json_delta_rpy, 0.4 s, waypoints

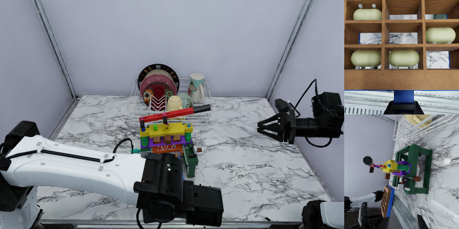R 257 -293 229, 34 88 -32, 16 -39 -91, 29. L 42 19 156, 43 0 -90, 16 -98 8, 22. Camera -186 11 652, 77 -1 -64, 0 -100 2

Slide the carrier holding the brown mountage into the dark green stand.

{"right": {"position": {"x": -0.3, "y": 0.1, "z": -0.1}, "grip": 0.32}, "left": {"position": {"x": 22.6, "y": -7.9, "z": -10.6}, "rotation": {"roll": 4.6, "pitch": -3.5, "yaw": -0.4}, "grip": 0.00}}
